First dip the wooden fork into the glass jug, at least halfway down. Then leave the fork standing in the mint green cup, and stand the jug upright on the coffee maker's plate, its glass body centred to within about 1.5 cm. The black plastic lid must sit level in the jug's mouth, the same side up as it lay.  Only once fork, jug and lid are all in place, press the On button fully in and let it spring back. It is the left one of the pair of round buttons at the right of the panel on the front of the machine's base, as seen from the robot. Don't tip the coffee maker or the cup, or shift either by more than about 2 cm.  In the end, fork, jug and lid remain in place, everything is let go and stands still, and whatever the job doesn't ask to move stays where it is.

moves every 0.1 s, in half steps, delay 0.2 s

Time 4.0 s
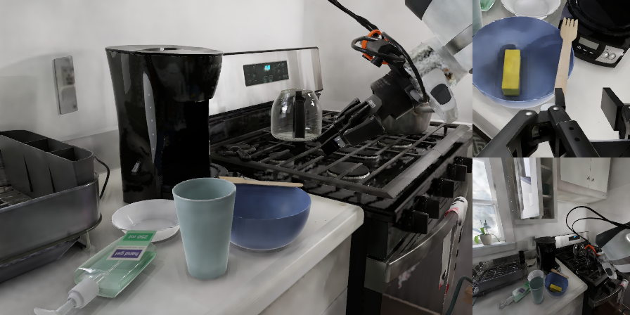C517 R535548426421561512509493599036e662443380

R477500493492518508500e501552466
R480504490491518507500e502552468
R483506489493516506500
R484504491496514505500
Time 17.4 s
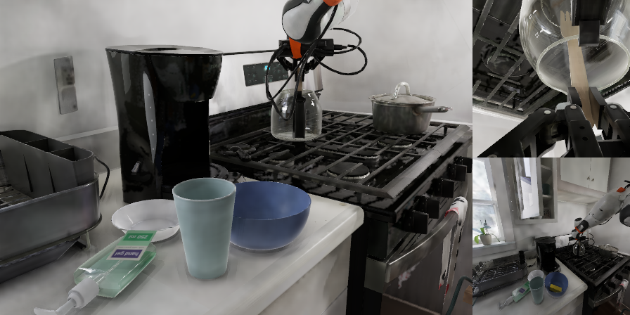C517 R543533548508582557401502510016e595447413

R487468505
R487420505
R486380503
R486360496
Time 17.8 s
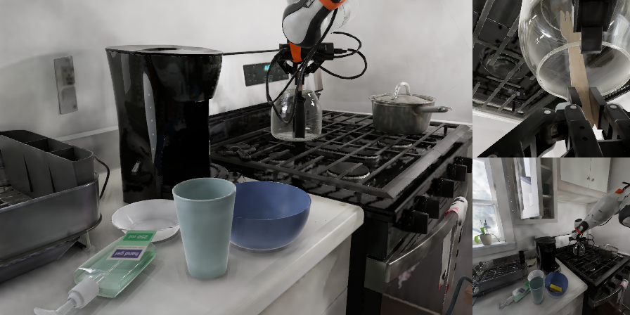C517 R543531549507581558401501511016e596446412

R488358493494496500490
R489362491494496500490
R488382482492492499490
R487400473492490499490
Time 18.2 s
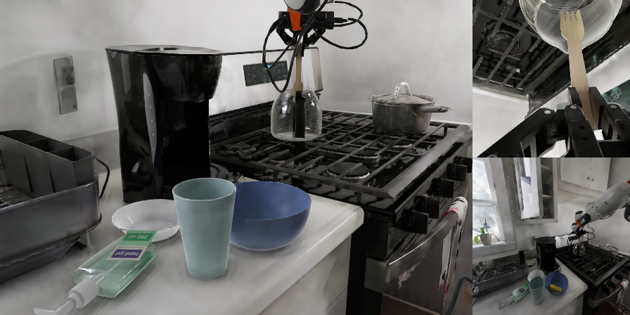C517 R543509549506580560401499512016e600443409

R484436446491482496490
R480466424493476497490
R478486413493474497490
R484506404493472497490
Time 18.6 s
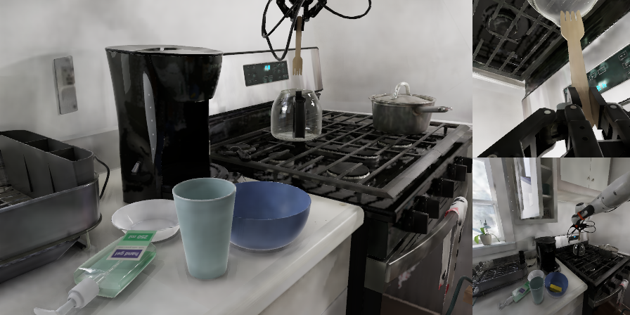C517 R540495544502580560400498507016e606441405

R486514403495472496490
R488518408497472497490
R488518410498472499490e568488461
R486516414500470500490e568490461
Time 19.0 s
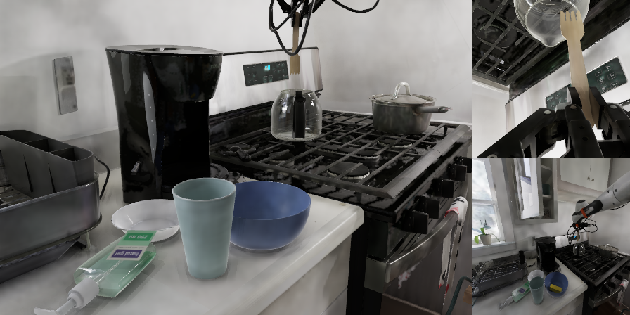C517 R537495529496581559400499495016e615439397

R485514416500470500490
R483514415502470501490
R484514413502470501490
R485512416502472501490
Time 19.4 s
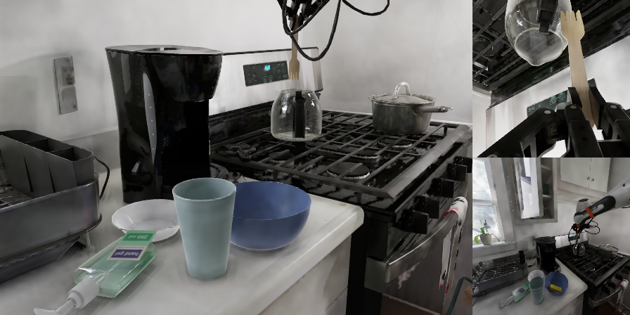C517 R534497514488581558402498482016e626438391

R486512414502472501490
R484510413504472502490
R485510416504472502490
R485510416504472500490
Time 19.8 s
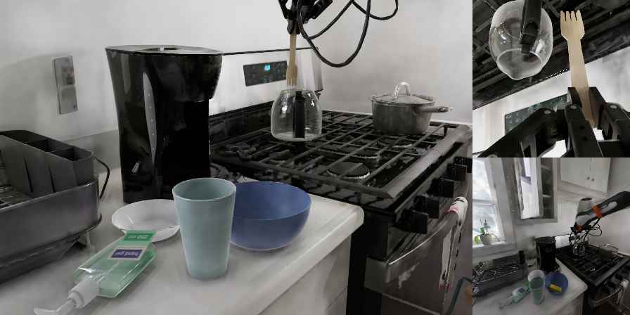C517 R531499500480580556405497470016e635439387

R485510416504472500490
R485508418504472500490
R483508415504470502490e556502491
R483510415504470502490e556500495
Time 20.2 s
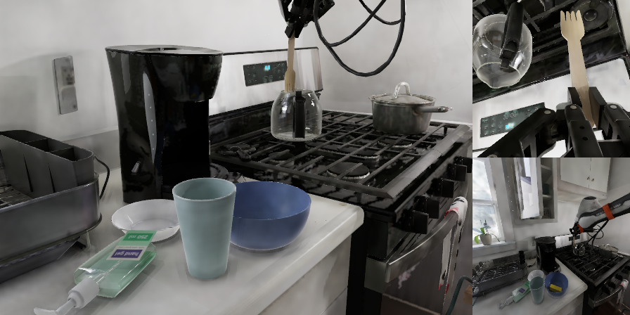C517 R529501486473579554409497458016e644440383

R483510415504472502490
R483512415502472501490
R482512414502472501490
R482512414502472501490
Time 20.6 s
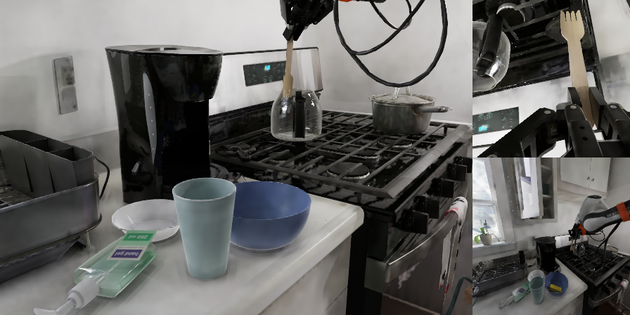C517 R526502472465578551415497447016e652440382

R480514414504470500490
R479516411504470500490
R478516413504472500490
R477518410504472500490
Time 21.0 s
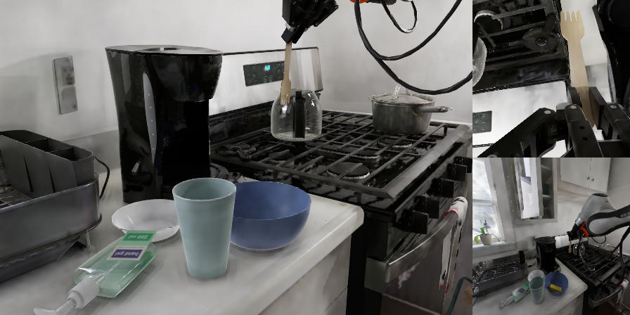C517 R524503458458578547423497436016e659440382

R475516409504470502490
R477516410502470501490e519490512
R476518408502470501490
R475520405503470499490
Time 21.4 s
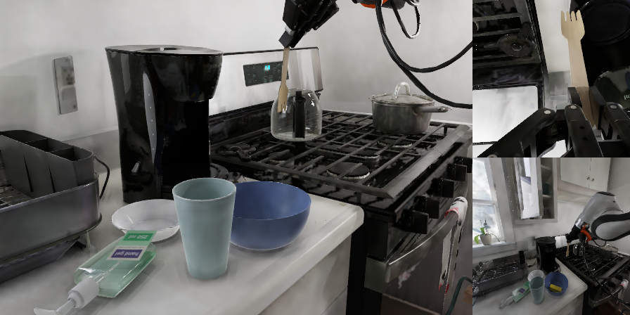C517 R521505444452576543431498427016e664441382

R475522405501470498490
R472522402500470500490
R469520398498470499490
R467518397498470499490
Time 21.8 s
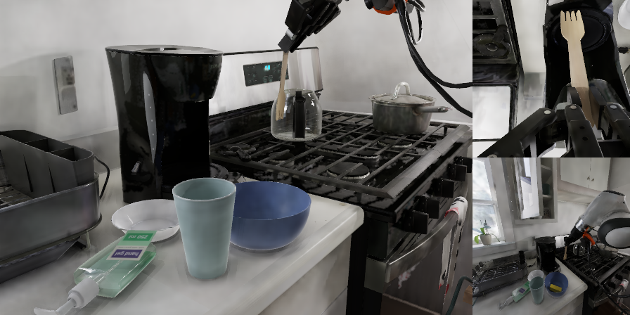C517 R520507431446575539441499419016e668441383

R465518397496468498490
R466516395497468497490e478468526
R466518395497468497490
R467516393497468497490
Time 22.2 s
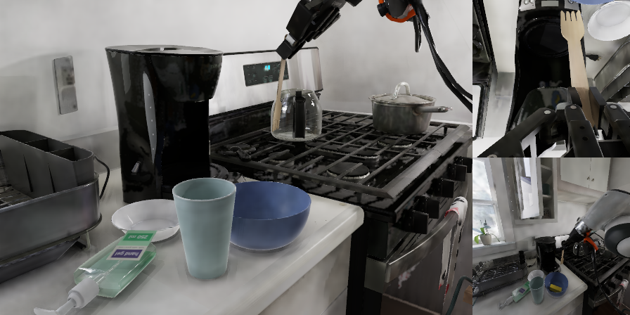C517 R517509418441573533451500413016e669440384

R466516390499468497490
R467516393499468497490
R467514393499470497490
R467514402499470497490
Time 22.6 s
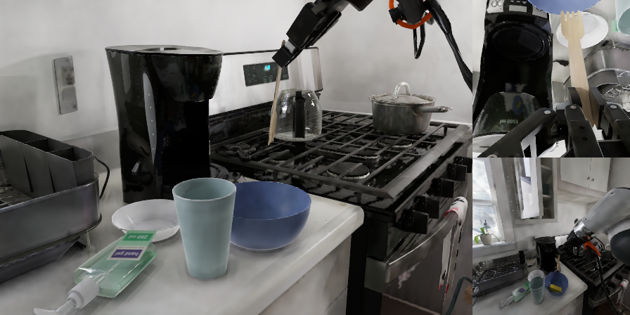C517 R514511403437573525463500407016e668438385

R467510413499474497490
R468508426499476497490
R471504449499482497490
R473504456499484497490
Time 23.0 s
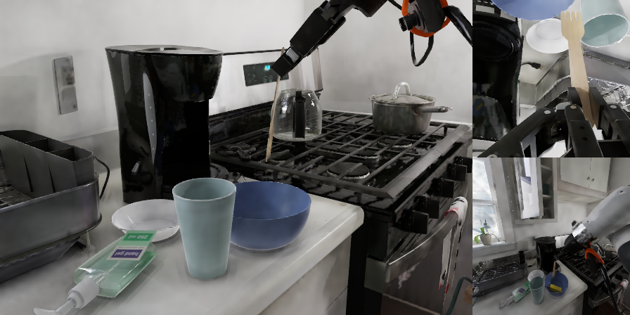C517 R512513391434573519473501404016e666437386

R474504459499484497490
R476504460499484497490
R478502460498486499490
R478502465498486499490
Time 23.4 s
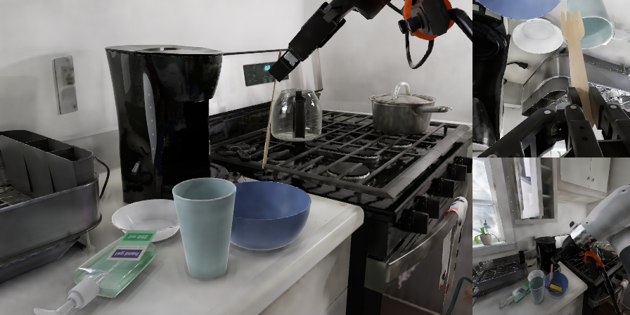C517 R511513386433573516477501403016e664437386

R480502466499488497490
R479502467499488497490
R479500467499488497490
R479500472499488497490
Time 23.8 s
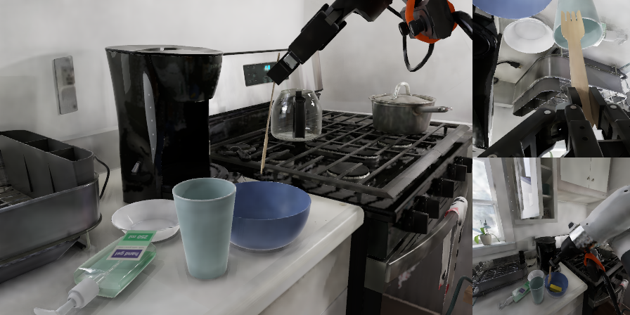C517 R510514383433573514480501402016e663436386

R481500477499490497490
R484500482499492497490
R485498485498492499490
R485498485498492499490
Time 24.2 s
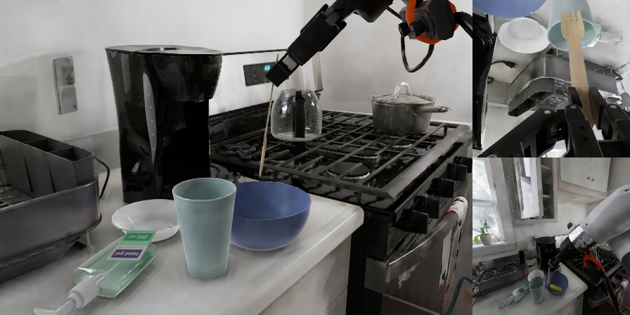C517 R510514381433573514481501402016e662436387

R485500485499492497490
R488500488499494497490
R490498492
R493498495
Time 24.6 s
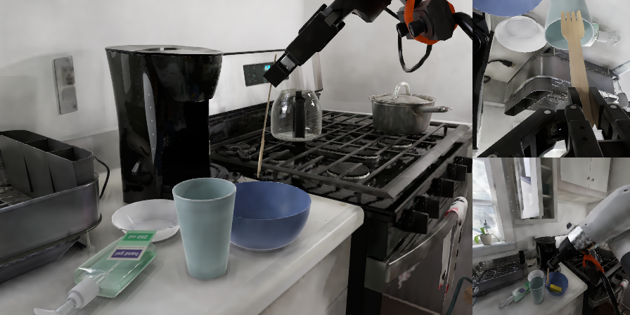C517 R509514380433573512484501401016e661436387

hold
hold
R503502499
R504502502
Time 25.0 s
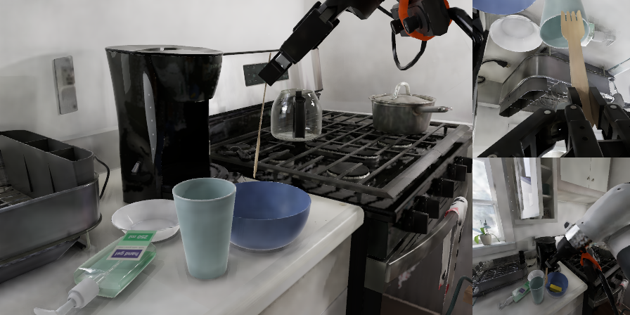C517 R508514379433574510485500401016e659434388

hold
R501500503
R500500504
R500500504
R500500504
R500500504
R500500504
R500500504
R500500504
R503500503
hold
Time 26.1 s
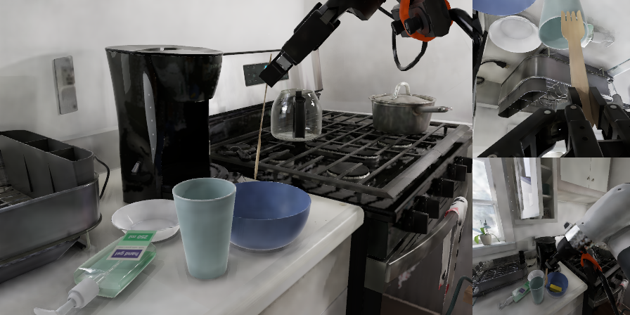C517 R508514379433574510485501401016e659435388

hold
hold
hold
hold
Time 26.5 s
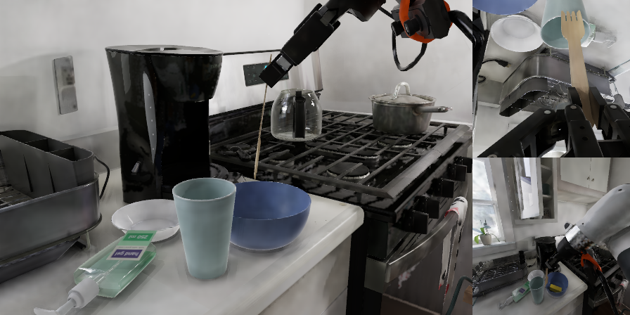C517 R508514380433573511485502401016e659435387

hold
R472500504
R442500510
R418502514
R409522510
R412542504
R423550498497494497490
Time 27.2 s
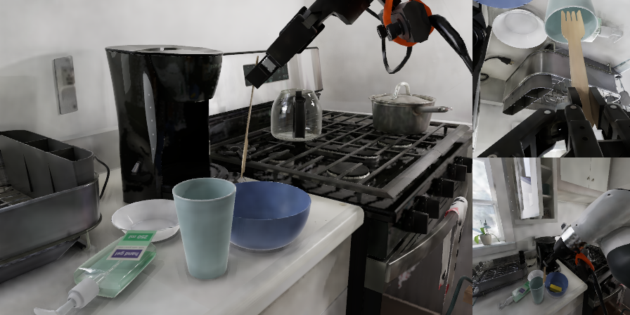C517 R501515383432572513482501402016e652436386

R445564492497492497490
R462570486496492498490
R475574483496492498490
R482576482496494498490
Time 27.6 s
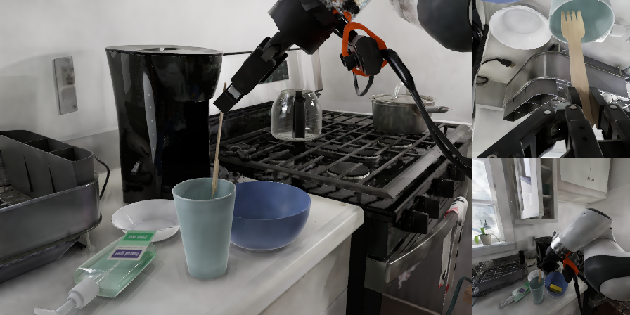C517 R492526385433573514482502402016e641439385

R481570483496494498490
R480560485
R477548488
R479528489
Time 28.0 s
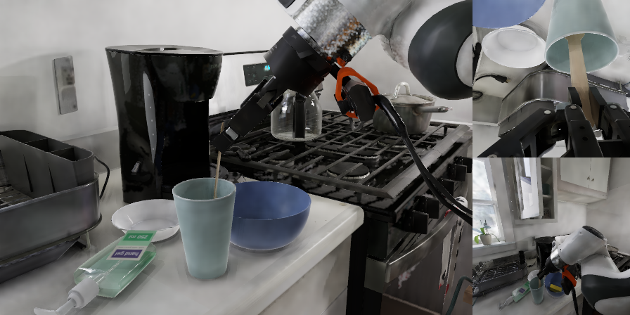C517 R492539384434574512483501401016e634442384

R479520487
R480516485
R483516484
R482512486
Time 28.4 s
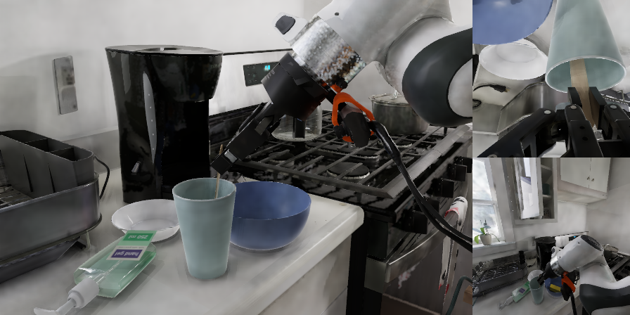C517 R492545385434574512483501401016e630444384

R481510488
R481508488
R481508488
R482508486
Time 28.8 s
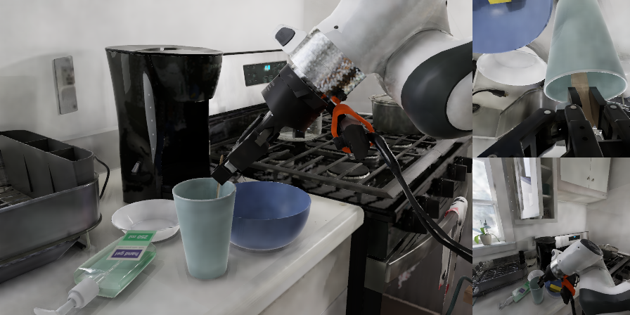C517 R492548385434574512483501401016e628445383

R482504486
R482498486
R482494486
R484492487
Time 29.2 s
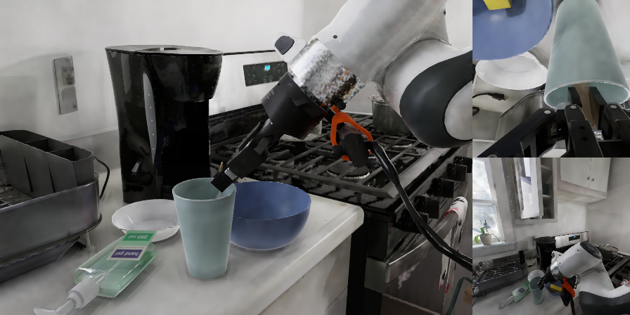C517 R492550385434574512483501401016e627446383

R484492487
R485492489
R490494494
R495496496
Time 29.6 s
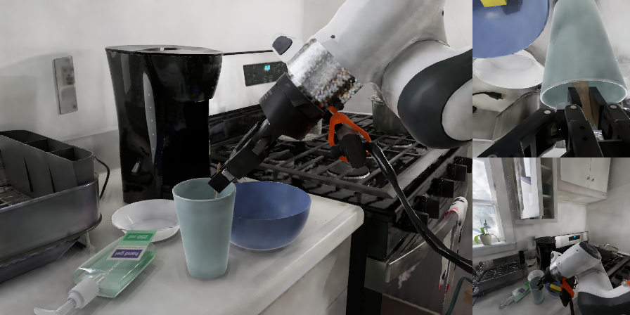C517 R490550383433573511484501401016e626447383

hold
R503500499
R504500500
R504500500
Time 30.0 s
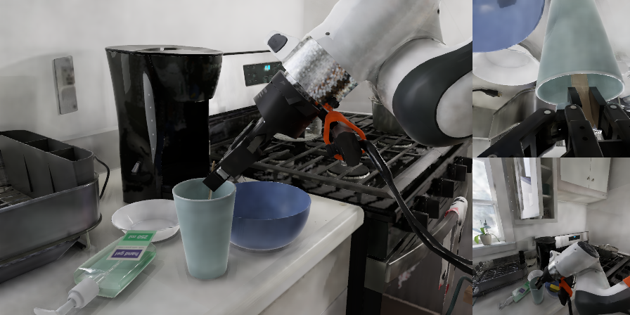C517 R489549383433573511485501401016e625447384

hold
hold
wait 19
R499500502502500501519
R499500502502500501519
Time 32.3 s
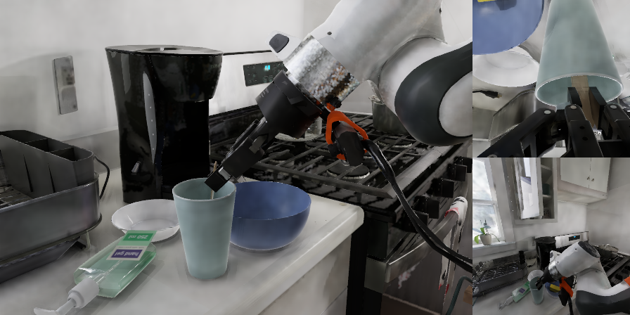C517 R490549383433574510485500401016e625446384

R499500502500500500519
R497500501500500500511
R497502501
hold
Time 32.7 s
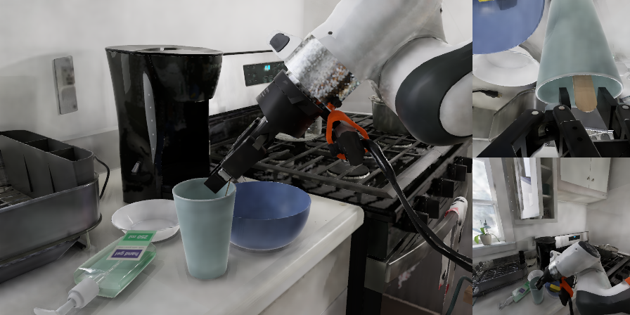C517 R490549383433573511485500401035e626446384

hold
hold
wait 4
R515460495
R531420493
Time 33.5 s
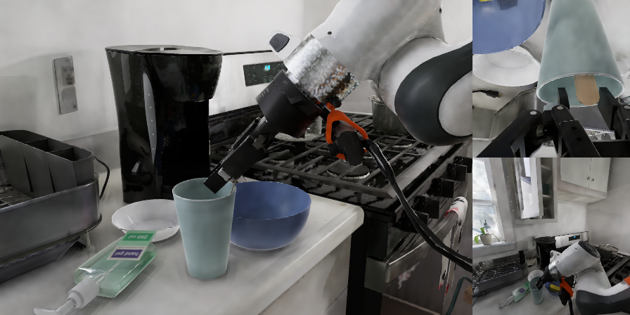C517 R490549383433573511485500401035e627446384

R545402501499502497500
R558404507496506494500
R558442537493514491500
R552476567492520488500
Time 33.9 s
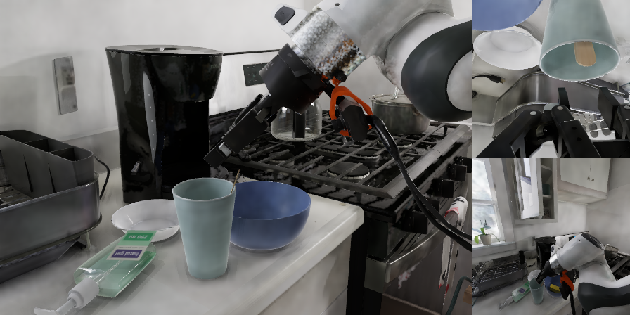C517 R492536383431572512484501401035e633443384

R543500583492526488500
R536512591491528490500
R530516588491528490500
R528520583489528491500
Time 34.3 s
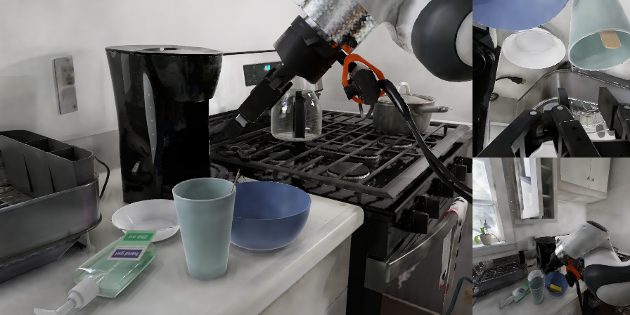C517 R497534395436575517475500403035e639439386

R526520582489528491500
R524520584489530491500
R520520582489530491500
R517518583488530493500
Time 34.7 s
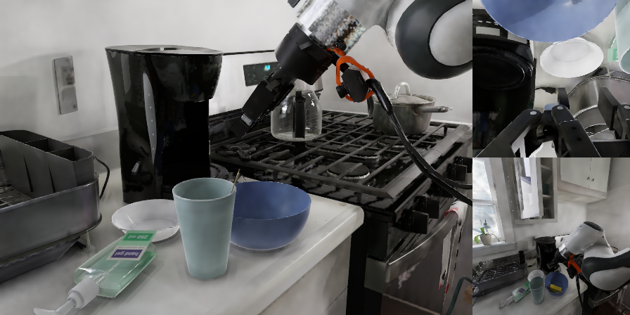C517 R500537409442578523462499407035e638438387

R517520585488530493500
R515520584488528493500
R515520584488530493500
R513520583486530492500
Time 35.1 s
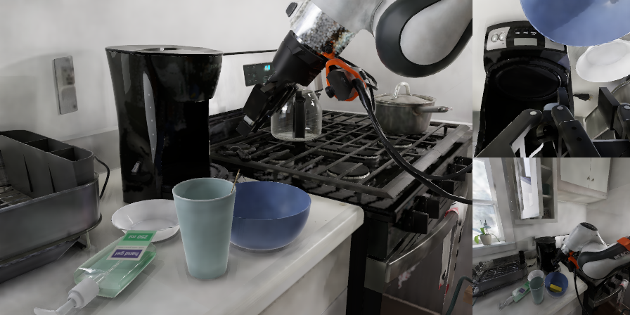C517 R503540422448581527451498413035e636438388

R512520581486530492500
R509520582488528493500
R507520581488530493500
R506522578488528493500
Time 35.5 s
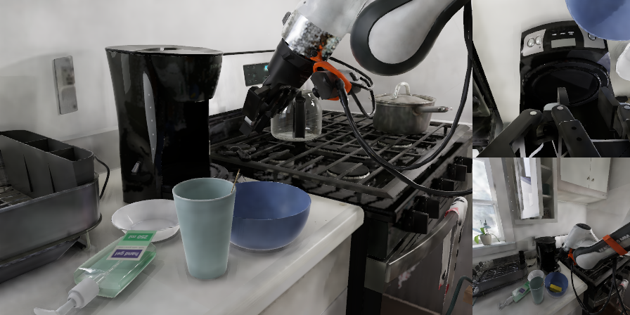C517 R505544438456584531438497421035e630437390

R503524577488528493500
R496526576488528493500
R491524572487530495500
R486524574487530495506
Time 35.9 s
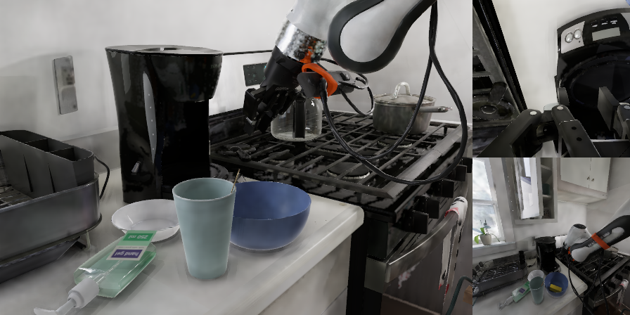C517 R507548453464587534429497430035e624438393

R483526577490530494506
R481526577492528494505
R478528580492528494500
R477532581494530493500
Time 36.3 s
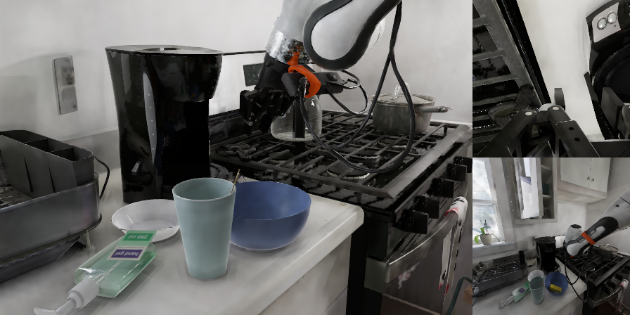C517 R507551466471590533420496440041e616439397

R474532582494530493500
R473534584496530494507
R474532578496528494507
R473532569498524495505
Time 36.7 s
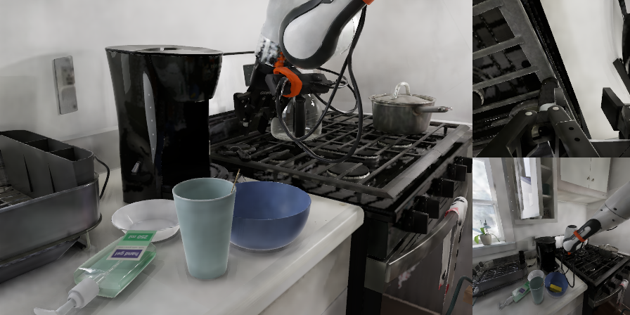C517 R507555479479592532413497451043e607442402

R474528556498522495500
R477522534500516496500
R478518526500514496500
R481516520499512497500
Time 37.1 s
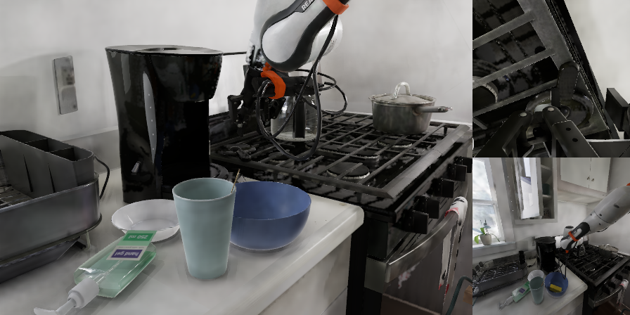C517 R505558489484593532409499459048e600446405

R483516521499512497500
R483516521499512497500
R483514521499512497500
R483514519499512497500
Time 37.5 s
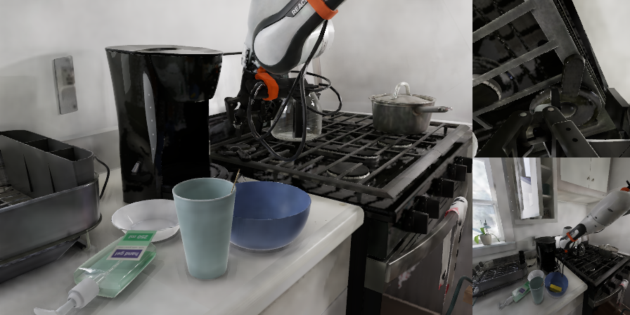C517 R505559493486594532407500462048e597448407

R484512517499510497500
R485514515499510497500
R485512509498508499500
R485510505500508500500
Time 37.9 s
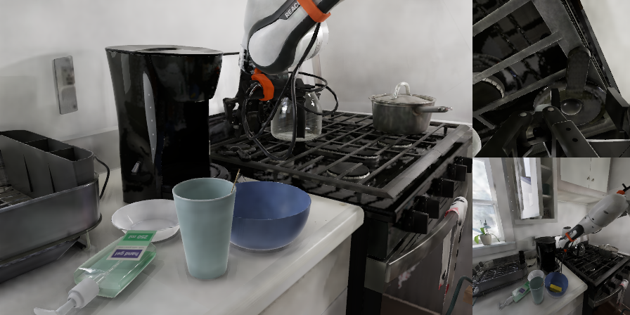C517 R504560496488594532406500465048e595450408

R487508501500506500500
R488508497500506500500
R488508497
R488506497
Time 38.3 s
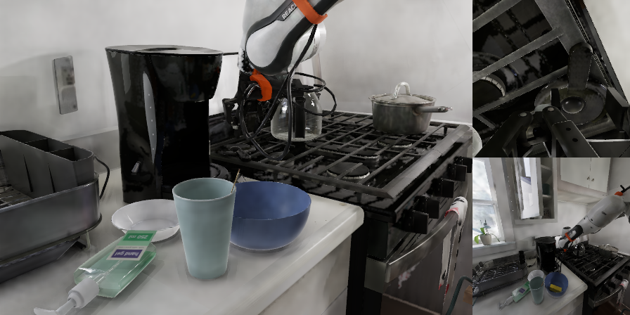C517 R504561497489594532406500466048e594451409

R489506500
R493504501
R497502503
hold
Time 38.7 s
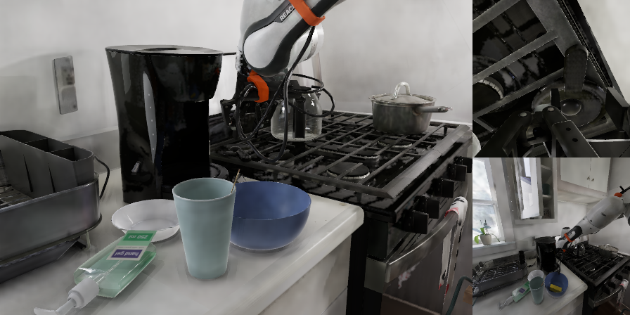C517 R502561496489594532405500468048e594452408

hold
hold
hold
R501496498
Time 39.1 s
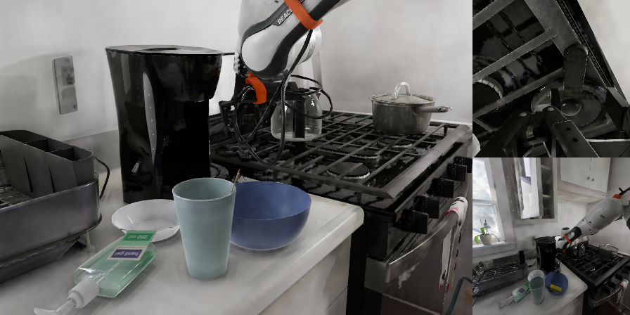C517 R502562497489594533405500468048e593452409

R501496498
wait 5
R502498496
R502500496
R502500496
R502500496
hold
Re506476522
Re507458544
Re511442567
Re515432584
R501496503e517430594
R501494498e519438588
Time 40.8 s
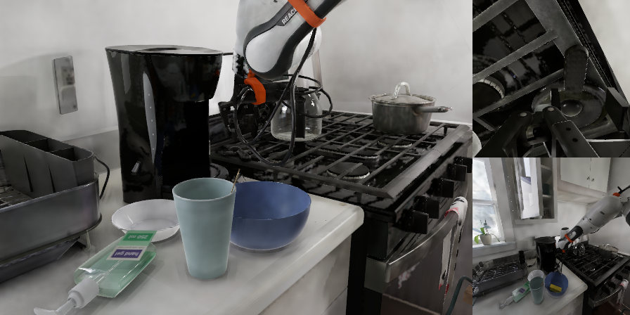C517 R502562496491594534405503468048e594448414

R502496496
R502500494
R503506497
R502512501
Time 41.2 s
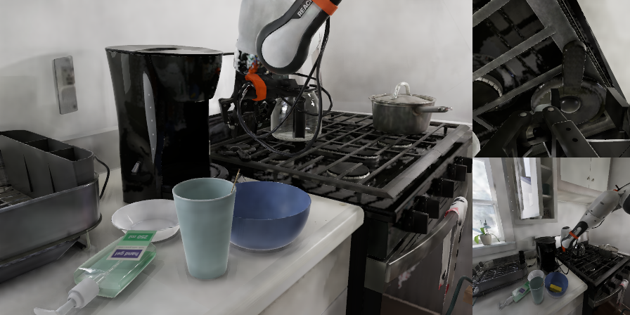C517 R502560496488595531405499468048e596440424

R500514504506500496500
R500510511
R498506514
R496504514
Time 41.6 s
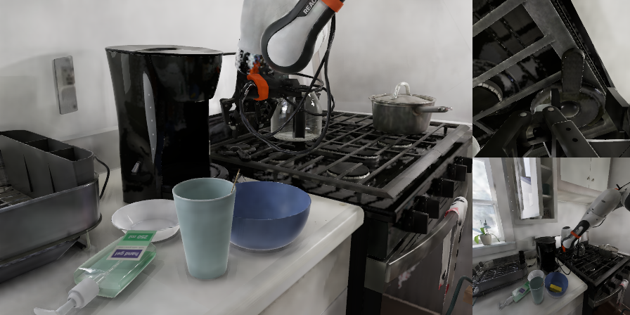C517 R503561495489594531405500468048e597439425

R495502511
R492500508
R491498505
R494496504
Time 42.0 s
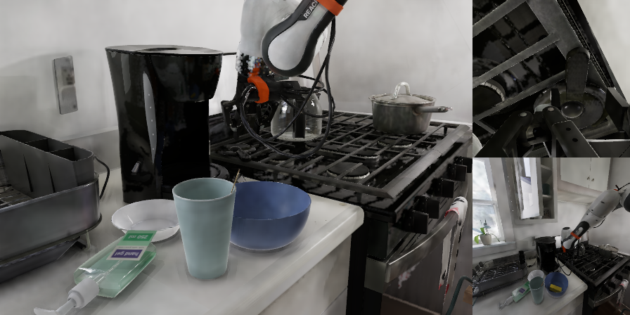C517 R503562496490594532405501468048e596439425

R497498503
hold
hold
hold
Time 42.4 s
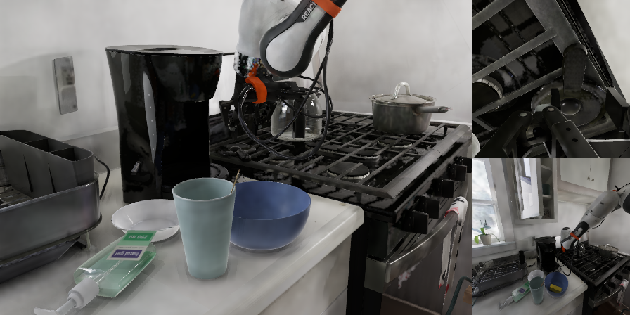C517 R502562497489594533405501468048e596440425

hold
hold
hold
hold
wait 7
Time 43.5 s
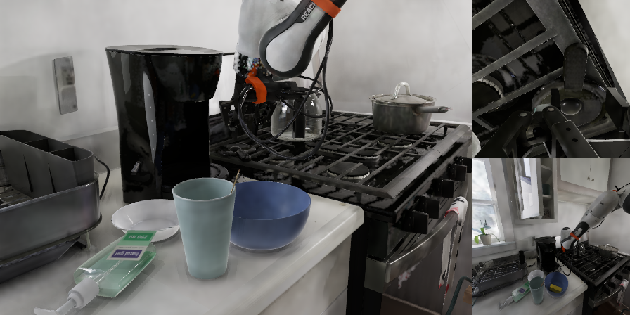C517 R502562497490594533405501468048e595440426

R500516500486500496500
R499534502475500492500
R495534502474498494500
R491534507476496494493
R490532504478494495493
R489532500480494496494
